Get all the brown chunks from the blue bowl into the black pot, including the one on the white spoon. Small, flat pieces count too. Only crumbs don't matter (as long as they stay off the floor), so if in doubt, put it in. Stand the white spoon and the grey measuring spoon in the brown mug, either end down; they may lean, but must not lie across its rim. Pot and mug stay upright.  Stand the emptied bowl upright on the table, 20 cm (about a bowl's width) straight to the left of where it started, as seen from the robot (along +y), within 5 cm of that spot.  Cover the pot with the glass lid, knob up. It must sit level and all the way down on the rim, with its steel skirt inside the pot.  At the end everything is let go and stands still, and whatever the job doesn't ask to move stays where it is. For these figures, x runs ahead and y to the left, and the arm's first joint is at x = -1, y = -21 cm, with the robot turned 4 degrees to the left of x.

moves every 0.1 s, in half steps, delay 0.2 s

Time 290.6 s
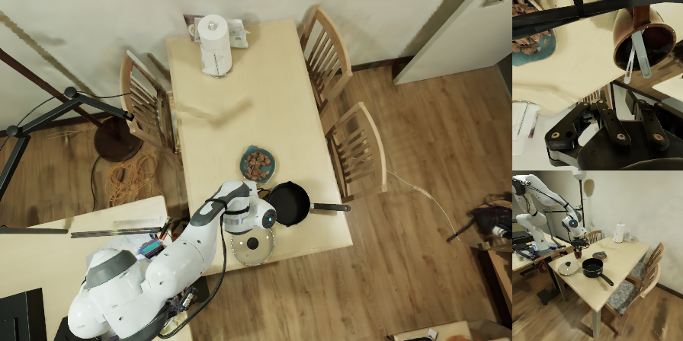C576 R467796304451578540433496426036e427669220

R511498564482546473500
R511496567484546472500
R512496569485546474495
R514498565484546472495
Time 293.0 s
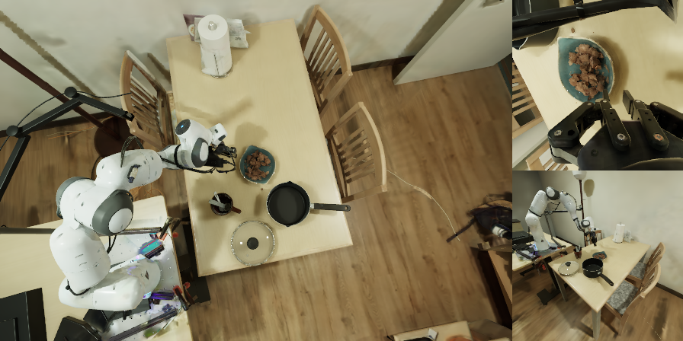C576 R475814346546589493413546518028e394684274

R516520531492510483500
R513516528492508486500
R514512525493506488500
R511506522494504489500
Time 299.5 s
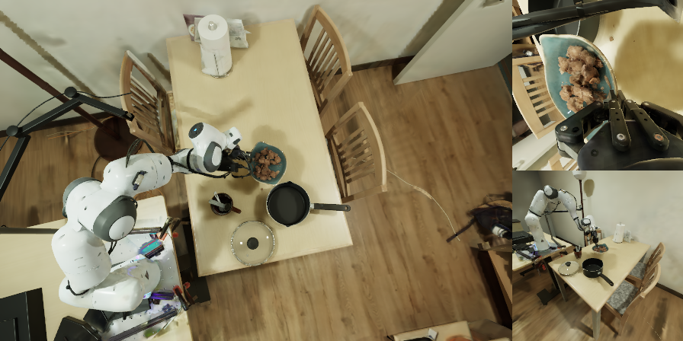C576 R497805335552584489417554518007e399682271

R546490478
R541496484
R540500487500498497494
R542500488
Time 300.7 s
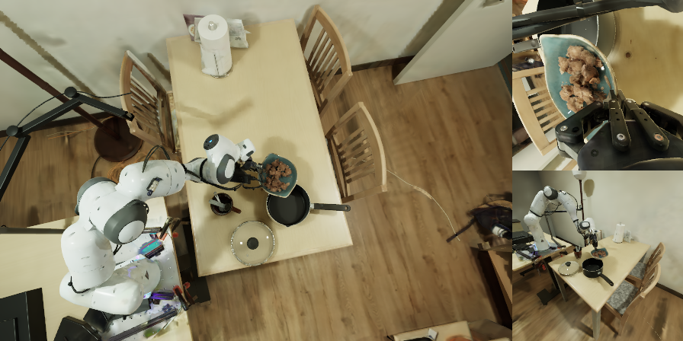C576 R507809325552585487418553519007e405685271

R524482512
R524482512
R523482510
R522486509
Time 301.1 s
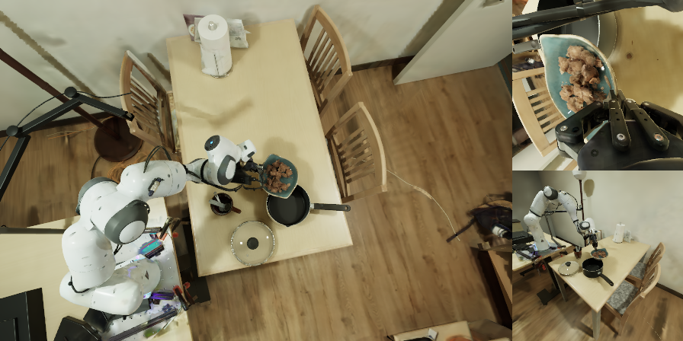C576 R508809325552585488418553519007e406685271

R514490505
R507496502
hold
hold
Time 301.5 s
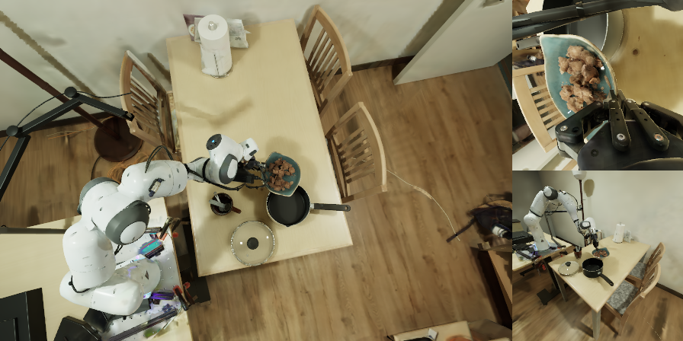C576 R511807326553584489418554519007e406685271

R496502498
hold
hold
hold
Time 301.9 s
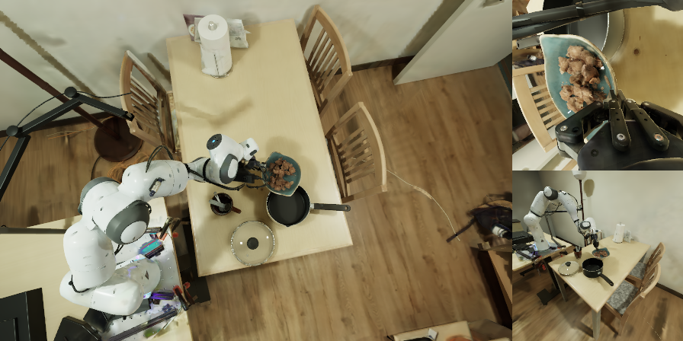C576 R511807326553584489418554518007e406685271

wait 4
R497480500514504505494
R497460500530506510494
R497442500542506513494
R495430494552506516494
R491430484553504517494
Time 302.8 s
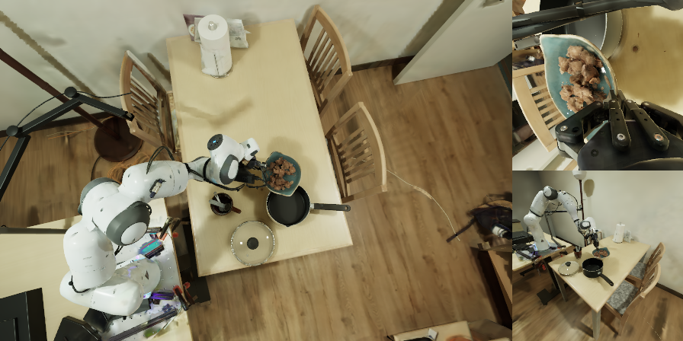C576 R512806327552585492418552523007e407684269

R487434480552502516494
R484442479551498514494
R483450478548496514494
R485454477547496512494
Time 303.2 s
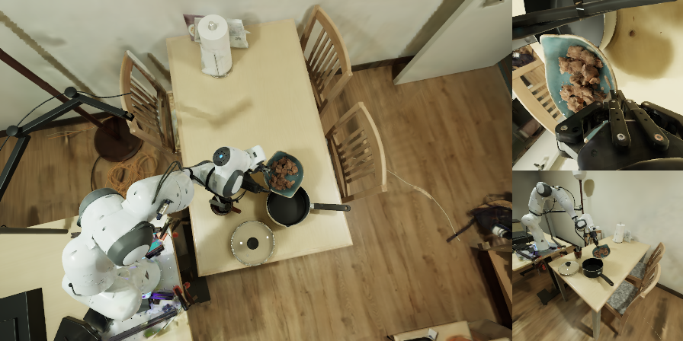C576 R513797326544589514415536539007e414676256

R489454476546498510494
R493454475543498507494
R495458474542498506494
R497462472540500503494
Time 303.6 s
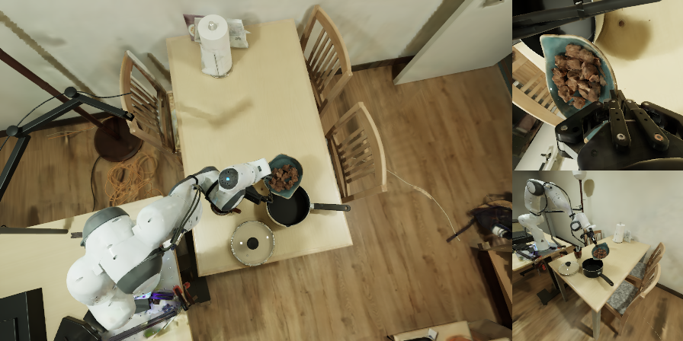C576 R513793323536587534413519545007e423672242

R499466473538500504494
R502474476538502504494
R507478482540502503494
R509480486540502503494
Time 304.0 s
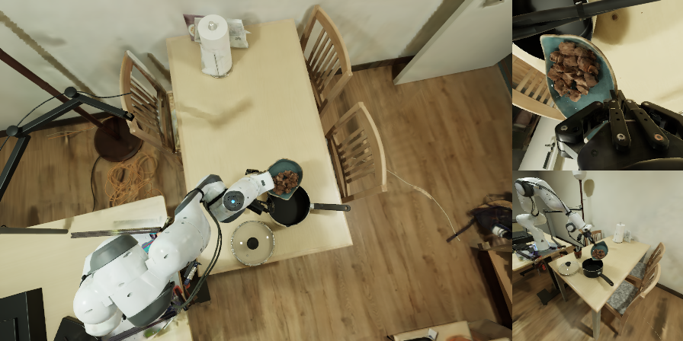C576 R513790319532583546412508546007e430672227

R510478490541502501494
R511478492541502501494
R511476492544502502494
R511476492544502502494
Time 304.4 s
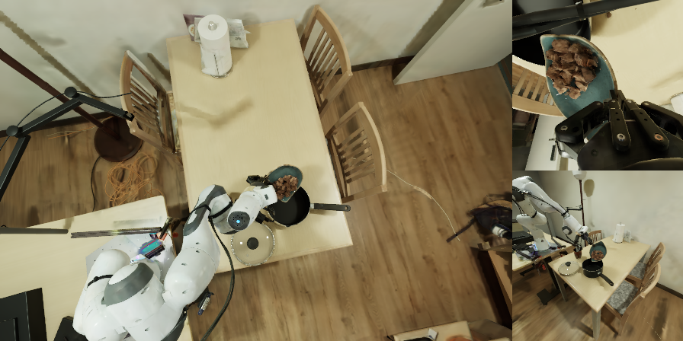C576 R513789314528576559412495548007e438678208

R512474493546502500494
R514472492547502502494
R513470490550502502494
R515466486550504502494
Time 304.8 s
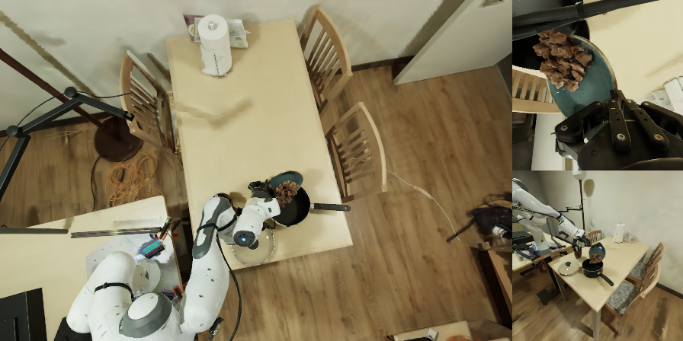C576 R514790310524569568413485546007e444687193

R515464486550504502494
R513462490545502503494
R509460496541502501494
R509458498536502501494
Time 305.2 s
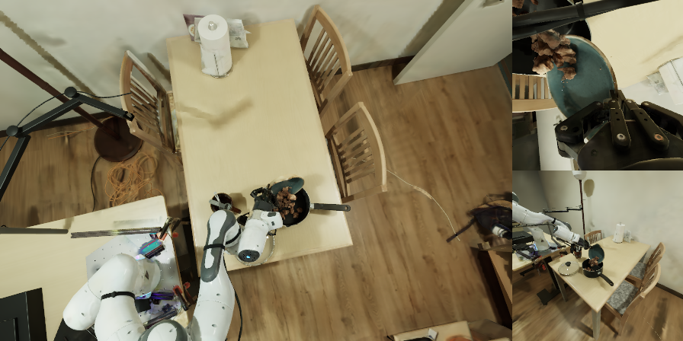C576 R516791305522556580415472544007e447705175

R508458501532502499494
R508458501530502500494
R510458500529500498494
R508460501526500498494
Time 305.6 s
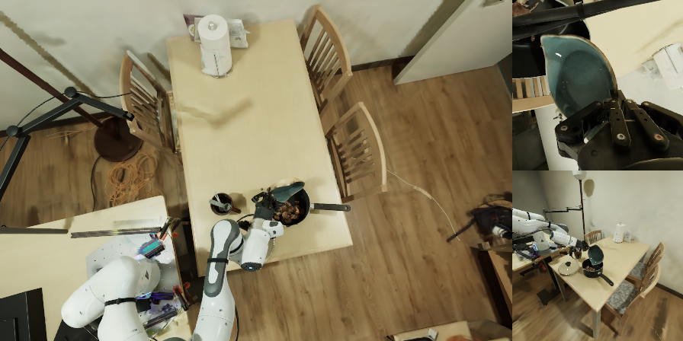C576 R517790302521548585416465541007e445716166

R508460504522502496494
R506462508516502495494
R502462513514502495494
R501462514511500494494
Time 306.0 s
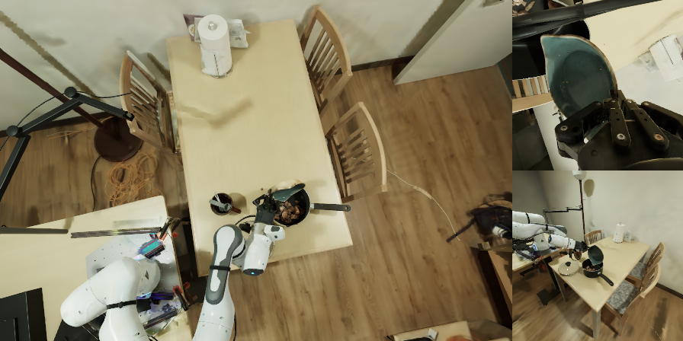C576 R518790301521541589416461538007e444725161

R501462512508500494494
R500470507506502495494
R501482502
R499492498
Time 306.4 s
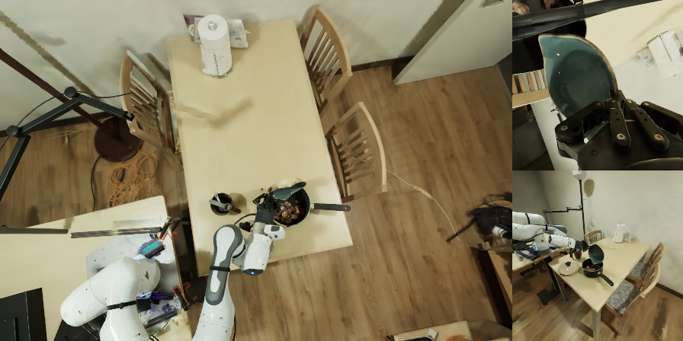C576 R518786302521538590415461536007e443727160

hold
hold
hold
hold
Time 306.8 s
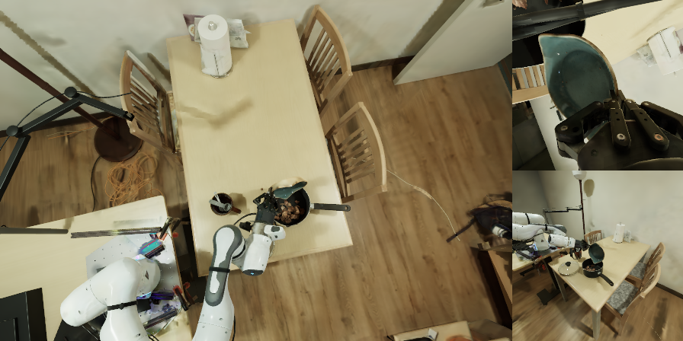C576 R518785302522536591415461536007e443728160

hold
hold
hold
hold
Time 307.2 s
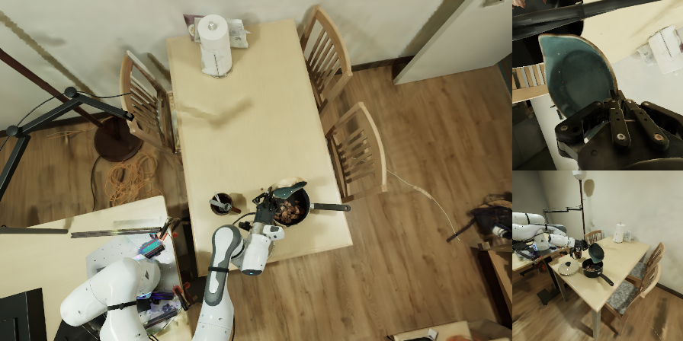C576 R518785302522536591415461536007e443728159

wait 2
R502466496
R504428495496498501494
R497418510481498495494
R488426524463498491494
R477460543446496488494
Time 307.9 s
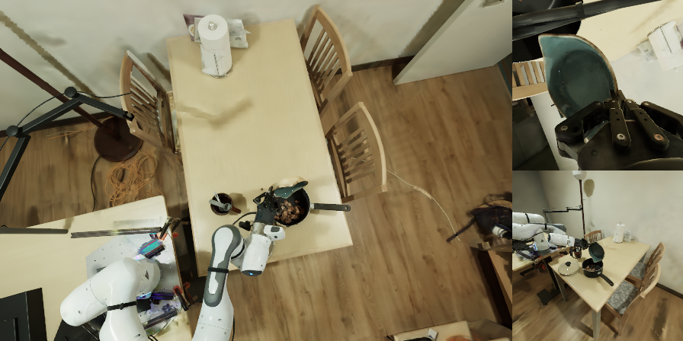C576 R519780303523535591416461537007e443725160

R477484553436500486494
R484496555432502484494
R494500548431504479494
R509496531432502474494
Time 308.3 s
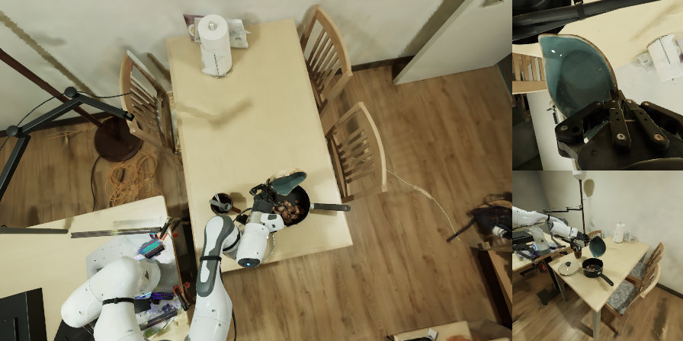C576 R513773312521551583412473539007e443700174

R522488519436500468494
R521486521445492464494
R510490530454484462494
R498498544461478465494
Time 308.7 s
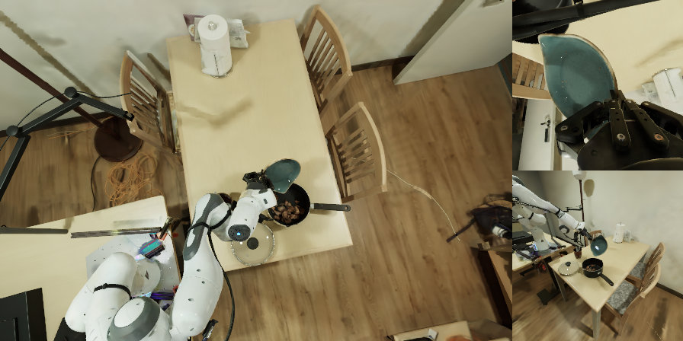C576 R509776320525570567408495540007e438679199

R490506556465476467494
R495502546471478472494
R496500551473478471494
R497498555474476469494
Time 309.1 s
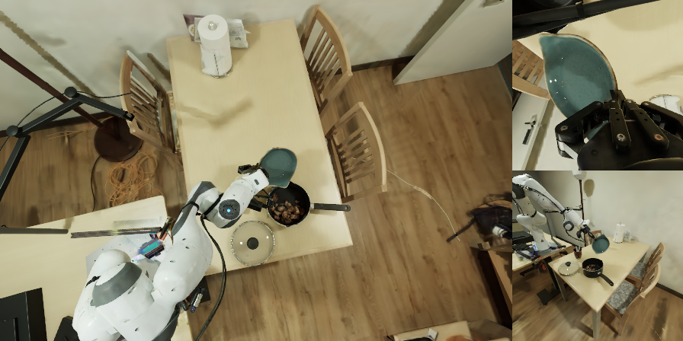C576 R504780327527576559405511529007e432672215

R500496550477478473494
R492494559477478473494
R490496563475476471494
R494496558478480474494
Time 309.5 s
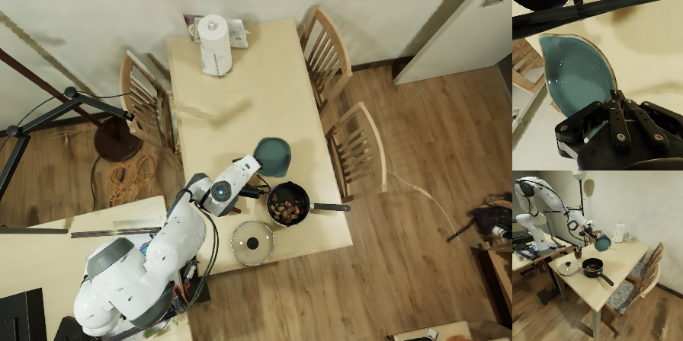C576 R498784336528580553404524515007e428671229

R490496563478478474494
R488500564477478473494
R494502558479480476494
R493512560477482477494
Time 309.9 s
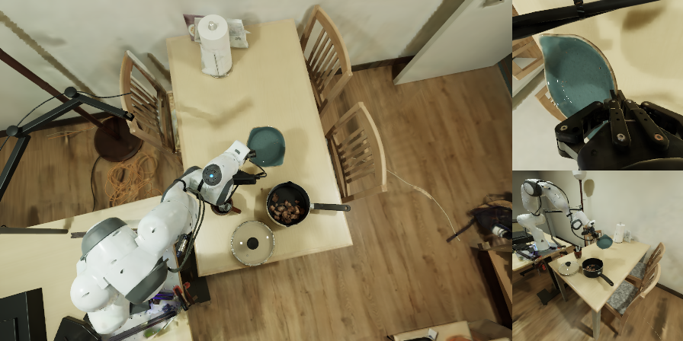C576 R492788347531582548407538496007e422672242

R494524565477480477494
R498534564477480477494
R500548566477482477494
R504556565479482476494
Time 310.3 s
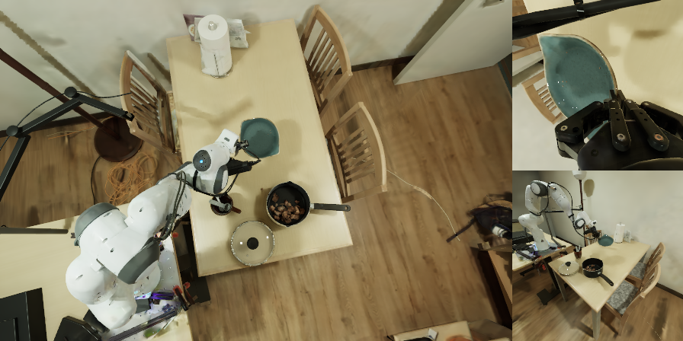C576 R485792355534583544413545481007e416674252

R506562564479482476494
R514546552484488479494
R519550548487490482494
R522554546487490482494
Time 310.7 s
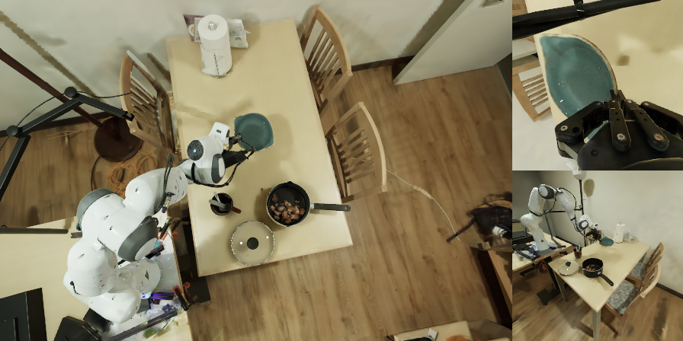C576 R480802363536584540419550468007e413681263

R521564547487488480494
R522552541488490481494
R517556545489490483494
R515558549491488482494
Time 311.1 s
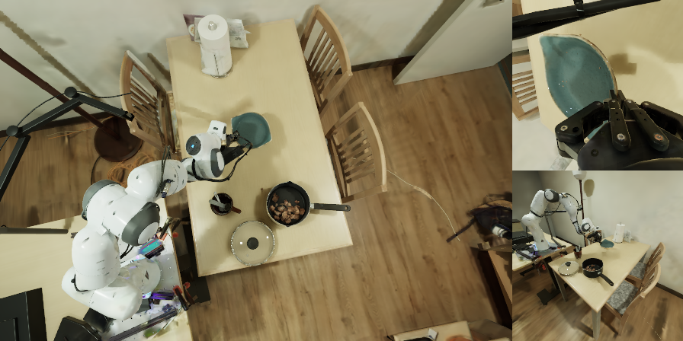C576 R478813366538585537424552460007e410688271

R516562551490488480494
R518550547492490483494
R520546545495492484494
R523538540496494485494
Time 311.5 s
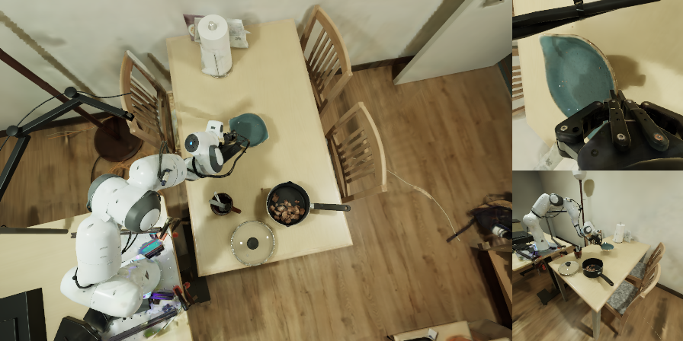C576 R475824370540585534429552452007e408697278

R528532534498494487494
R527522532499496488494
R528516527500496490494
R528510524500498490494
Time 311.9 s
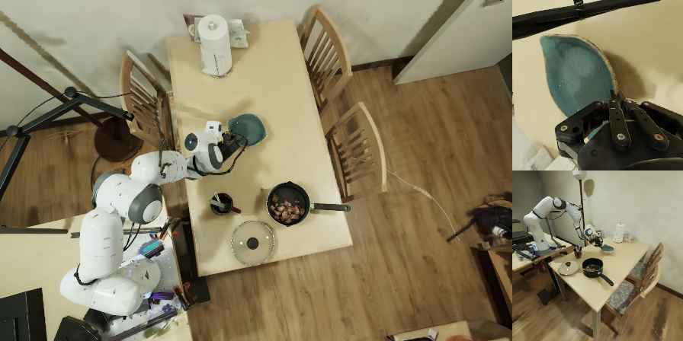C576 R474832373541585533432553449007e407704282

R527506522503498490494
R526500521503500490494
R526500521501500492494
R525502519501500492494
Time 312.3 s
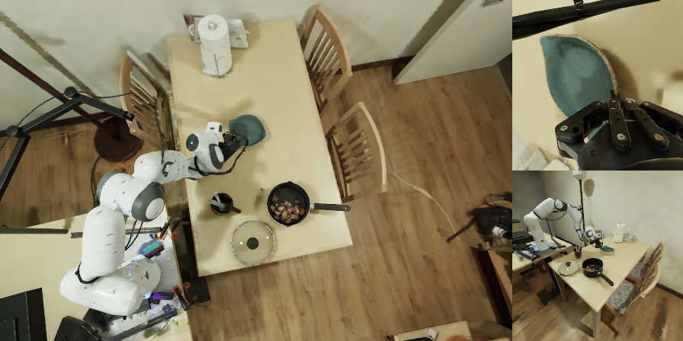C576 R475836374542584533433554448007e407708284

R522506516500500493494
R522510513500500493494
R521508511500500493494
R520506510500500493494
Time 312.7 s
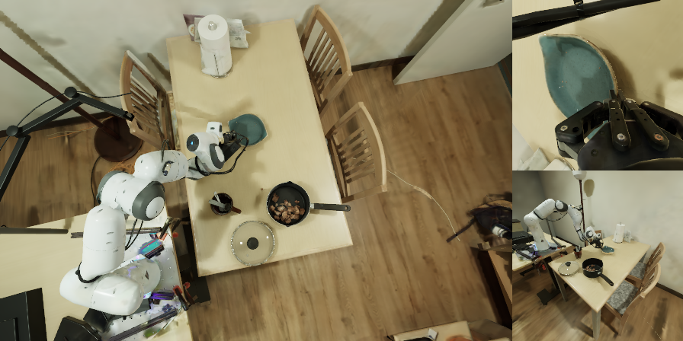C576 R475836375542584534433554449007e406709284

R520504510500500493494
R519504508498500494494
R519504508498500494494
R519502508498500494494
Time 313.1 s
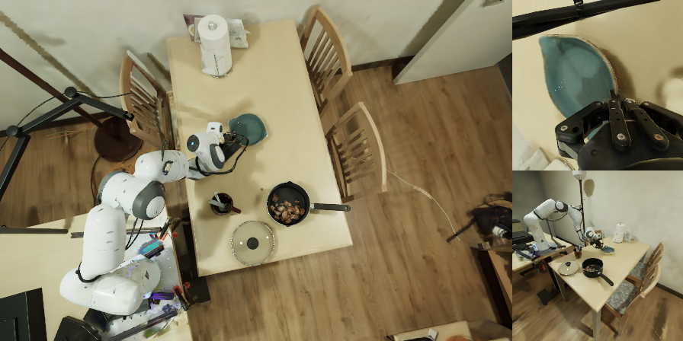C576 R475837375542584535434555449007e406710285

R516502508498500494494
R515502506498500494494
R514502505498500494517
R510502503498502497517
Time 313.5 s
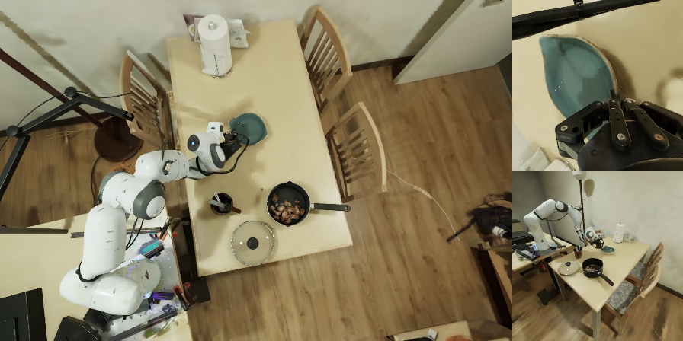C576 R476837376543583535434555449007e406711285

R507502500499502498516
R503504498497504500507
R502504496
R499502496
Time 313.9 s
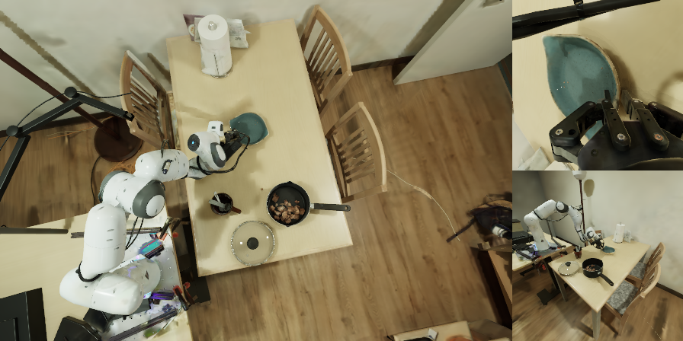C576 R478837376545582535436557448024e406712285

hold
R496500498
hold
hold
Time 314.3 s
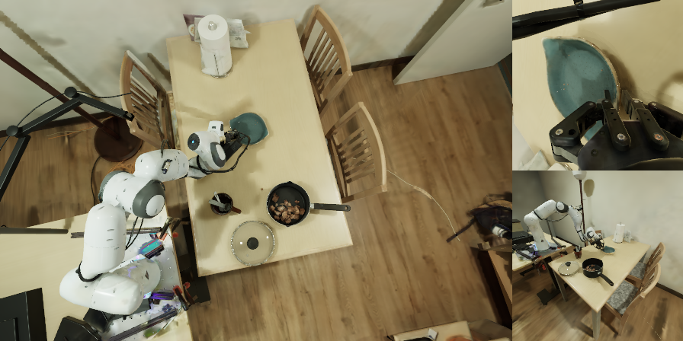C576 R478837376545583534435556448024e406712285

hold
hold
hold
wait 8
R488468491
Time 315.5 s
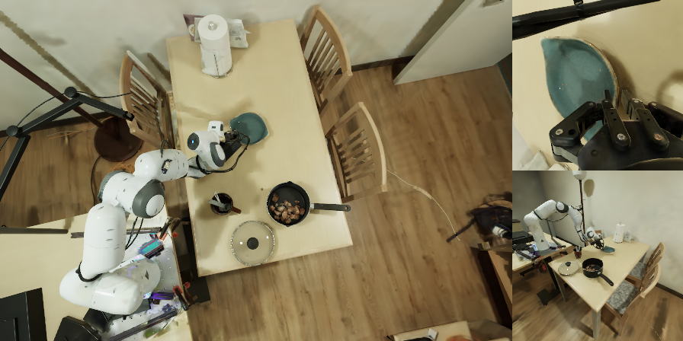C576 R478838376545583533435556449024e405711285

R479440483
R470412467
R466392455500500503500
R481386422496502505515
R496384392494506509515
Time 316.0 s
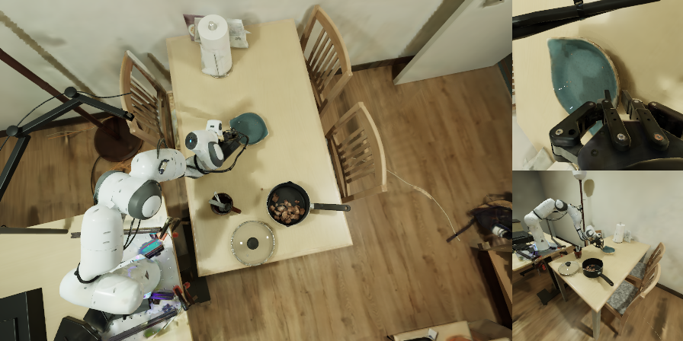C576 R476831375545583534434556449024e404706283

R508388368491508512523
R512390360489510516515
R511390359491510517523
R510388362492510516517
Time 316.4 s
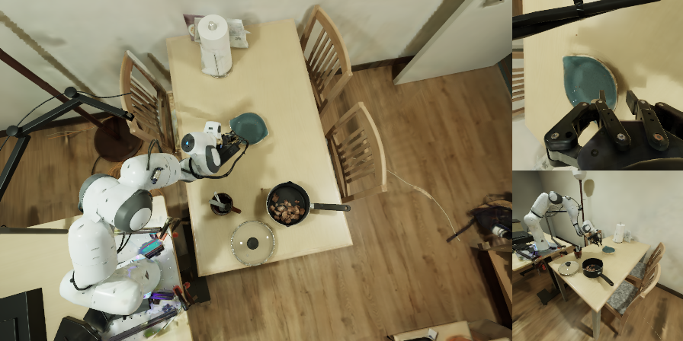C576 R477816363543585530430552451042e404689274

R510392362492510516519
R510398362493510518511
R507418371492510516516
R510436382494510515508
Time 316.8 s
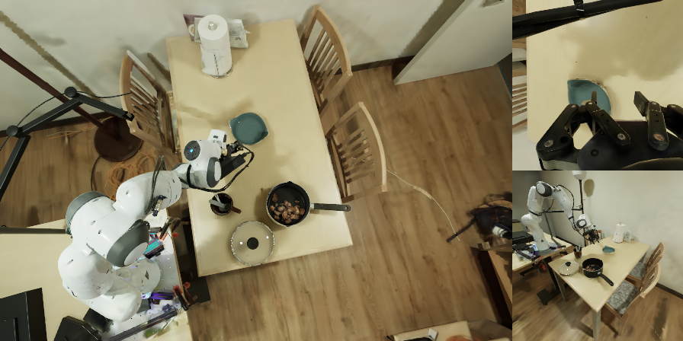C576 R481800342536590523422543454071e409672254

R510450392494510512506
R506468425499508508500
R510476427499508508500
R513482422497510510500
